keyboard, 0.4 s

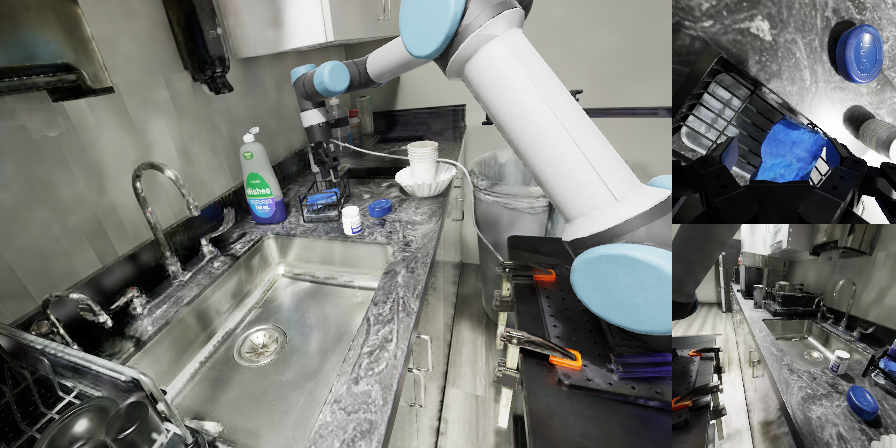R -65 319 922, 9 98 -15, 44 -18 -88, 78. Camera 574, -7 46 89, 99 15 0

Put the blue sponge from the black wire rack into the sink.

> d1 r1 s4 k2 e9
